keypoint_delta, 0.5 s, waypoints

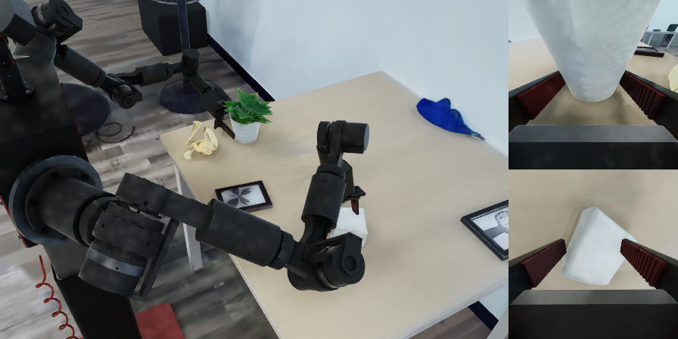R 247 944 854, 25 96 14, 85 -29 44, 86. L -31 964 1298, 61 24 -75, -78 0 -63, 86. Camera 985, 0 66 75, 100 0 0

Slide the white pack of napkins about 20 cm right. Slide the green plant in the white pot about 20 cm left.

R500500500499499501501501499 L461500564513501506501501507
